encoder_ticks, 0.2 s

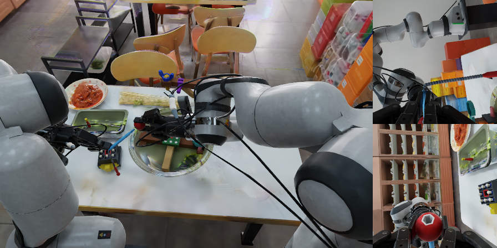R joints 62 -1 -24 -140 121 130 -54, 399 203 295, 16 96 -23, -6 -22 -97, 40. L joints 7 14 36 -132 -46 60 -98, 310 294 280, -17 -98 -4, 18 1 -98, 8. Camera -120 -2 952, 63 5 -78, 8 -100 0
2752,2033,1773,452,3421,3524,1432,40,2124,2211,2455,543,1522,2728,927,8

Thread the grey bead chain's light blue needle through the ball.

2752,2033,1773,452,3421,3524,1432,1,2124,2214,2454,546,1517,2728,927,0
